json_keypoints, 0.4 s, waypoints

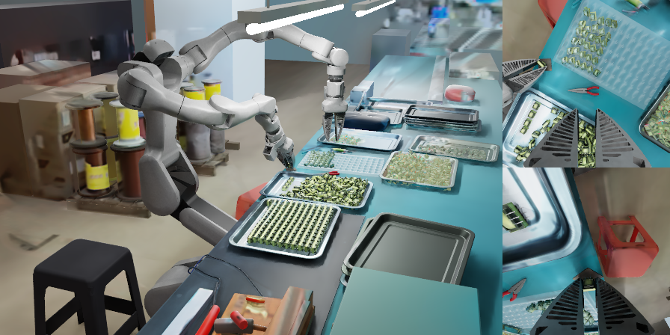R 380 421 22, 15 57 -81, -96 27 1, 23. L 566 409 170, 0 0 -100, 87 49 0, 30. Camera 945 -1674 800, -31 88 -34, 94 34 0
{"right": {"points": [362.0, 352.4, 119.5, 400.4, 415.0, 22.2, 359.2, 426.4, 22.6]}, "left": {"points": [565.6, 409.0, 289.9, 587.9, 421.4, 170.0, 543.9, 396.7, 169.9]}}

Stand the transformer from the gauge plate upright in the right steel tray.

{"right": {"points": [361.0, 334.3, 176.5, 396.8, 396.2, 78.8, 366.0, 405.9, 79.0]}, "left": {"points": [565.7, 409.2, 290.0, 588.1, 421.7, 170.1, 543.9, 397.0, 169.9]}}
